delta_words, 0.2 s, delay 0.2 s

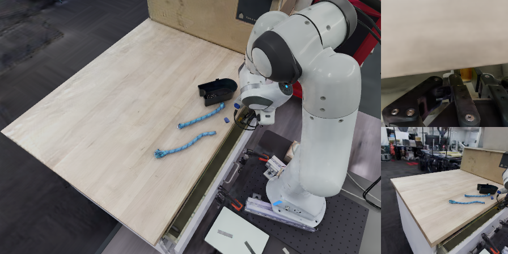R 261 935 692, -24 94 26, 64 -5 77, 20. Camera 841, 0 82 57, 100 0 0

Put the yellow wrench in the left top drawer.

R left 5 down 5 away 3 tipleft 1 close 20
